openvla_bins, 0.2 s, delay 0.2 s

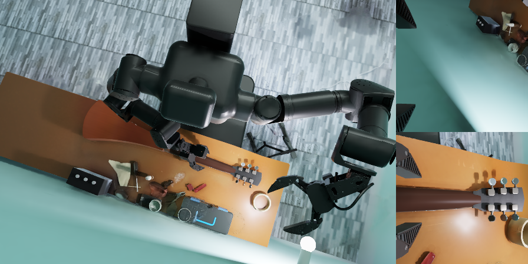R 34 142 1434, 52 33 79, -33 93 -17, 72. L 213 235 833, -84 40 36, 37 92 -16, 108. Camera 1494, 0 -17 -99

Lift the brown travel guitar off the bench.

129 129 131 128 128 128 166 128 128 128 128 128 128 255
